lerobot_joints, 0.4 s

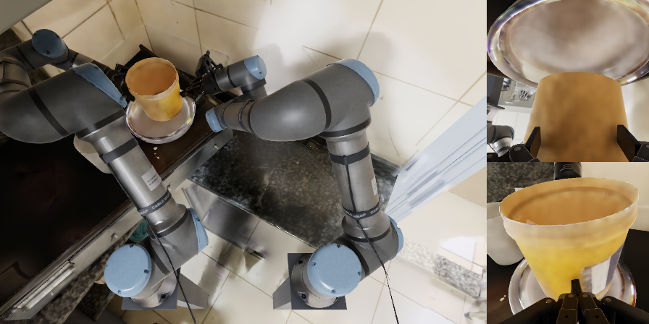R joints -58 -130 -95 3 134 -30, 619 192 353, 9 87 -49, 99 -12 -4, 0. L joints -53 -134 -62 -125 52 330, 637 361 351, -11 -85 -51, 99 -11 -4, 88. Camera -109 -37 1134, 49 1 -87, 0 -100 -1
{"right_j1.pos": -58.5, "right_j2.pos": -130.1, "right_j3.pos": -95.4, "right_j4.pos": 2.8, "right_j5.pos": 134.0, "right_j6.pos": -30.3, "right_grip.pos": 0, "left_j1.pos": -52.7, "left_j2.pos": -134.2, "left_j3.pos": -61.6, "left_j4.pos": -124.7, "left_j5.pos": 52.2, "left_j6.pos": 330.4, "left_grip.pos": 100}

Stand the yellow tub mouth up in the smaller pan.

{"right_j1.pos": -57.2, "right_j2.pos": -130.3, "right_j3.pos": -92.5, "right_j4.pos": -2.3, "right_j5.pos": 132.9, "right_j6.pos": -34.2, "right_grip.pos": 0, "left_j1.pos": -51.4, "left_j2.pos": -132.3, "left_j3.pos": -64.6, "left_j4.pos": -120.6, "left_j5.pos": 52.1, "left_j6.pos": 329.4, "left_grip.pos": 100}
